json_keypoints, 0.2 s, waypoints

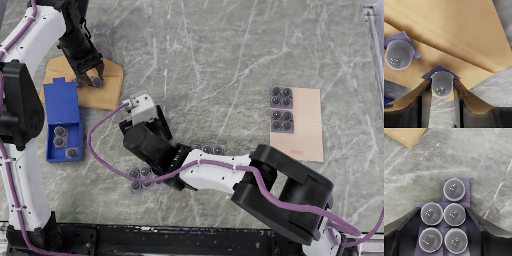R 292 115 32, 75 41 -51, 48 -88 0, 50. L 427 259 38, 3 2 -100, 53 -85 0, 23. Camera 15 -10 833, 33 0 -94, 3 -100 1
{"right": {"points": [201.5, 65.5, 93.7, 274.9, 145.6, 32.0, 308.6, 84.4, 32.1]}, "left": {"points": [422.8, 256.8, 158.3, 438.1, 240.7, 38.4, 414.9, 277.3, 38.4]}}

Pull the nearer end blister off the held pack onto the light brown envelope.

{"right": {"points": [201.9, 66.3, 94.3, 276.8, 143.6, 32.3, 307.7, 87.0, 32.6]}, "left": {"points": [423.8, 260.5, 153.2, 438.4, 249.4, 33.2, 419.1, 280.3, 33.6]}}
